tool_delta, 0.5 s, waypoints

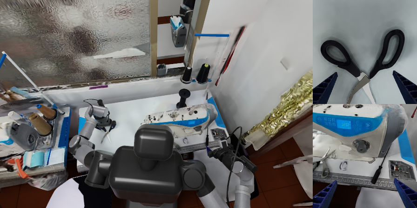R 394 1153 386, -26 57 78, 95 -1 32, 103. L -383 1340 577, 0 100 1, 99 0 14, 103. Camera 1369, 1 86 52, 100 -1 0

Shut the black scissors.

L497499518500499500458
